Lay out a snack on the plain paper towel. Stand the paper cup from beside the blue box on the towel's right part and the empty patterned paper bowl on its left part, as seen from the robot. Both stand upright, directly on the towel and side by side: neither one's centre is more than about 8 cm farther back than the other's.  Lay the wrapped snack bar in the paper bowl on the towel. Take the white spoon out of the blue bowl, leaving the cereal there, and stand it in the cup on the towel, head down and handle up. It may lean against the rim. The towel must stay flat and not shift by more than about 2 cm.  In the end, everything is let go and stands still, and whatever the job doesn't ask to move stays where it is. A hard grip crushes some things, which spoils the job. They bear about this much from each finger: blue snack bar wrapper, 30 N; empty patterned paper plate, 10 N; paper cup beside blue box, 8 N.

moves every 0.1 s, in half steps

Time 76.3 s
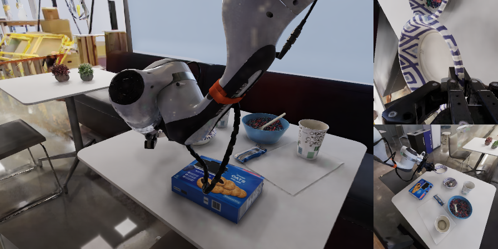C524 R476584426504564577495577436010e565481336

hold
hold
hold
hold
R498500504
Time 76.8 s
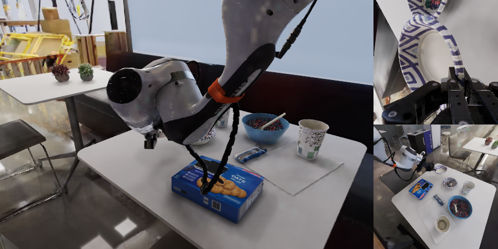C524 R476584425505565576495576436010e565481335

R498502504
R498502504
R498502504
R498502502
R496502502
R496502500
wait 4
R518502495
R536502490502502500500
R563502481502506500500
R587498471502508500500
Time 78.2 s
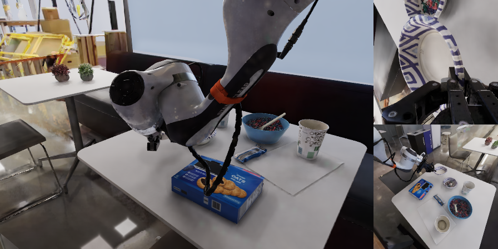C524 R480586425507565576495576435010e566479335

R602488465502510502500
R610482460502510504500
R614478456502510504500
R616480456502510506500
R618482456502510506500
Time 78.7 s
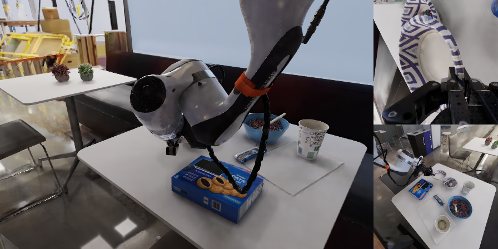C524 R495586420513564576492577436010e569469332

R618482456500510506500
R618482456500510506500
R618482456500510506500
R616482454500510506500
R616482454500508506500
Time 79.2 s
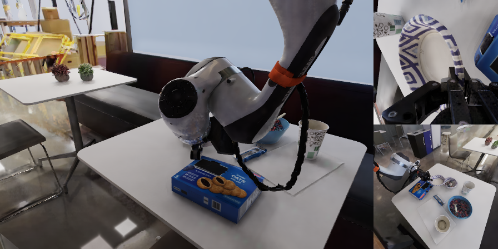C524 R513586414518564575489577437010e573459328

R614482454500508506500
R614482456500510508500
R612482456500510508500
R612482456500510508500
R610482456500510508500
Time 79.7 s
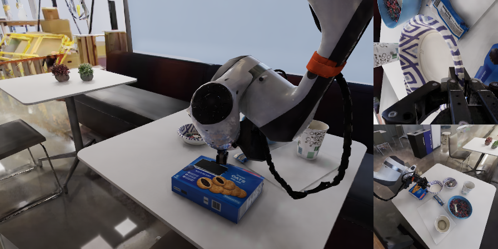C524 R531586408523563574485577438010e578451325

R610484456500510508500
R610482456500510508500
R610482456500510508500
R608482456500510508500
R608482456500510508500
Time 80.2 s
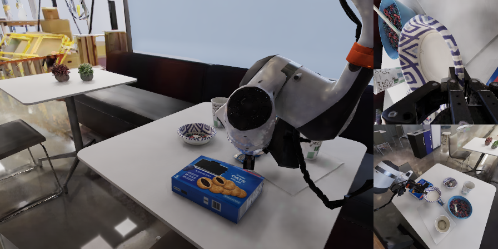C524 R549586401527563573482577439010e583445324

R606486458500510508500
R606490458500510508500
R600506461500508508500
R590520463500508508500
R565518471500506508500
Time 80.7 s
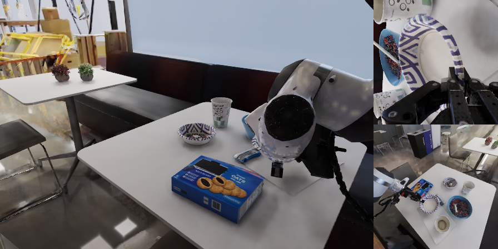C524 R566589396531563571479577440010e587442323

R545528478501504510500
R531534484501502510500
R525540489500502508500
R524540493500502506500
R518532495500502506500
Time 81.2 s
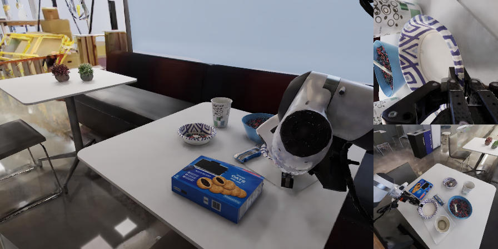C524 R571595393531564571478577440010e585444323

R510526497500502508500
R504522500502500508500
R502522502502500508500
R502522502502500508500
R502524500500502506500
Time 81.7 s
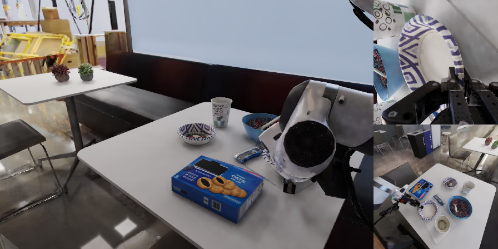C524 R572598393530563571478577441010e582446324

R502524500500502506500
R500518500500502506500
R500514500500502508500
R500508498500502508500
R500506498500500508500
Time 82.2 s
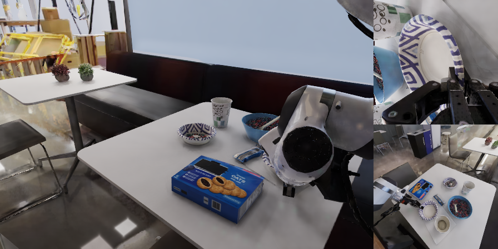C524 R573601393531563571478577441010e580448324

R500504498500500508500
R500504498500500508500
hold
R506500500
R506498500
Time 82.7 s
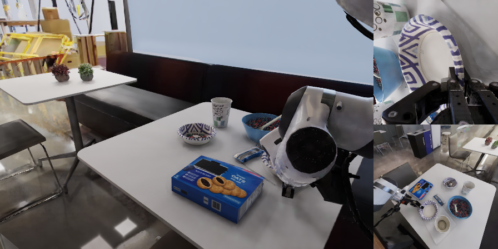C524 R572601393528564571475577441010e580449324

R506496500
R504496498
hold
hold
hold
